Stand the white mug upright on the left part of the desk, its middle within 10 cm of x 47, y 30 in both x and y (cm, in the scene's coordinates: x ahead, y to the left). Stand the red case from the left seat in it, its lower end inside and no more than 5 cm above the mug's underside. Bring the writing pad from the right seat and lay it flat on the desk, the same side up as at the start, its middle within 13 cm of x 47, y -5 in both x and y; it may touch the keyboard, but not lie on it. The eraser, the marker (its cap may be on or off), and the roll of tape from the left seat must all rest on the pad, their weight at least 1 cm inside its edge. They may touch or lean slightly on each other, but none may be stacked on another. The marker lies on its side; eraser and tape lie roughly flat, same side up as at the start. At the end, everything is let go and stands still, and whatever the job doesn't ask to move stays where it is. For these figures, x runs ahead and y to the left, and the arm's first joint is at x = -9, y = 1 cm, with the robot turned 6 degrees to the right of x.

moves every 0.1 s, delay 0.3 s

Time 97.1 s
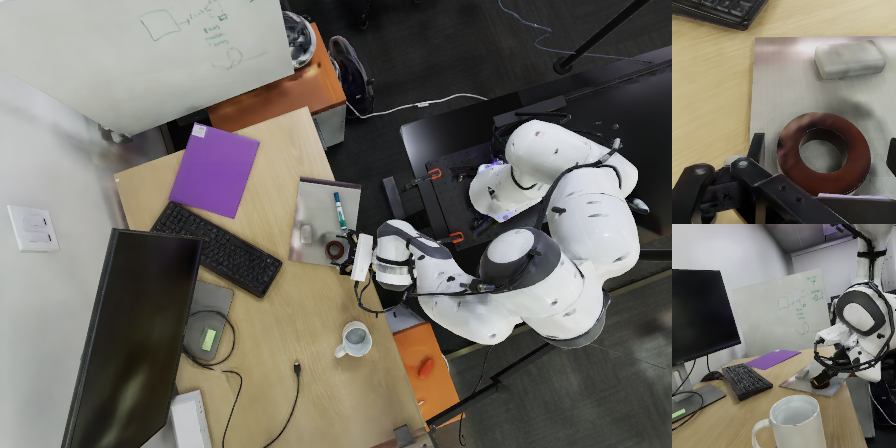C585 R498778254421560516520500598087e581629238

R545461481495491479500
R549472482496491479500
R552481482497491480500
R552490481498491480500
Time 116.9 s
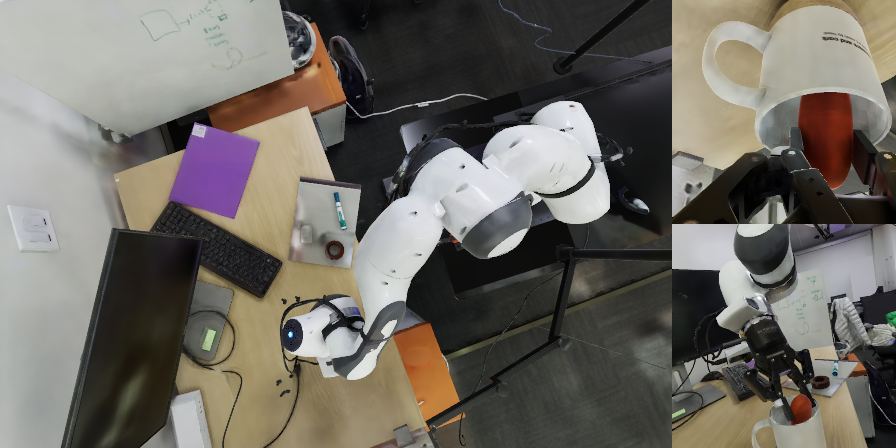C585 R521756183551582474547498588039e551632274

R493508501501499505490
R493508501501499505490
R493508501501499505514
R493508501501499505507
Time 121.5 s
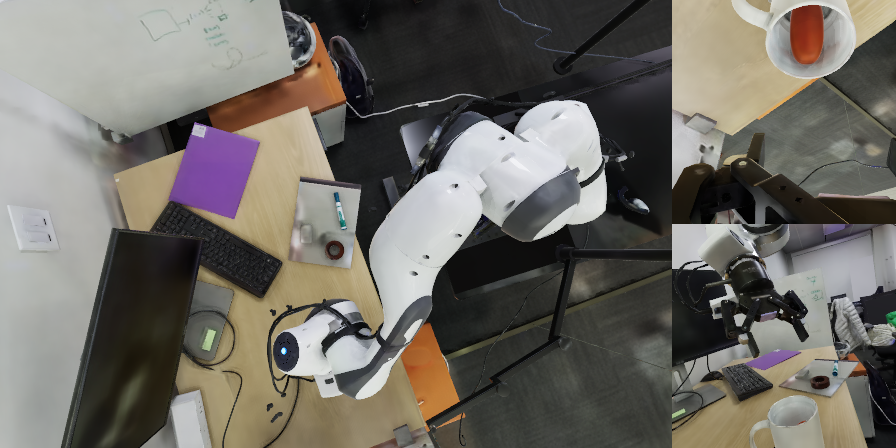C585 R519729183547585475547500588088e559618279

R500501498
R500501498
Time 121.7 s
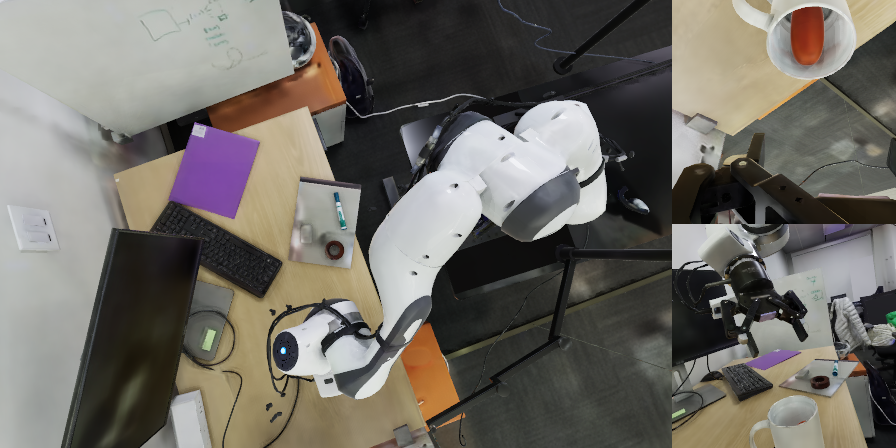C585 R519729183547585475547500588088e558618279

done
